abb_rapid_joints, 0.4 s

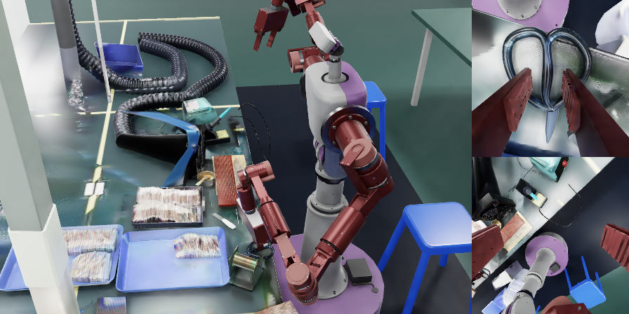R joints 90 17 -19 -117 132 122 96, 179 -477 432, 27 -1 -96, -66 -73 -17, 92. L joints 26 54 -22 -121 -80 104 85, 293 266 33, -20 -5 -98, -25 97 1, 27. Camera 507 1560 1284, -9 -82 -56, -99 10 0
T_ROB_R: MoveAbsJ [90.4,17.1,-18.6,-117.1,132.2,122.4,96.0], vmax, fine, tool0;
T_ROB_R: g_MoveTo 92.0;
T_ROB_L: MoveAbsJ [26.4,54.2,-21.7,-120.6,-80.5,103.7,85.2], vmax, fine, tool0;
T_ROB_L: g_MoveTo 26.7;

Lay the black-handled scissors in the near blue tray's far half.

T_ROB_L: MoveAbsJ [28.2,54.5,-22.4,-120.4,-78.8,103.9,85.8], vmax, fine, tool0;
T_ROB_L: g_MoveTo 27.0;
